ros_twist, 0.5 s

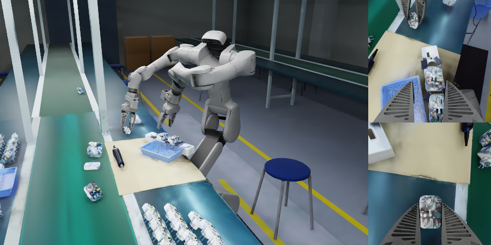R 63 -538 52, 29 0 -96, 87 -42 26, 51. L 27 -225 138, 0 -39 -92, -99 15 -7, 75. Base. Camera 1379 1071 840, -72 -61 -34, -65 76 0

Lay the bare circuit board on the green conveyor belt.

right_twist: {linear: {x: 0.081, y: -0.007, z: -0.006}, angular: {x: -0.04, y: -0.02, z: -0.37}}
right_gripper: {position: 0.045}
left_twist: {linear: {x: 0.052, y: 0.088, z: 0.071}, angular: {x: -0.25, y: 0.03, z: 0.07}}
left_gripper: {position: 0.076}
cmd_vel: {linear: {x: 0.000, y: 0.000}, angular: {z: 0.000}}
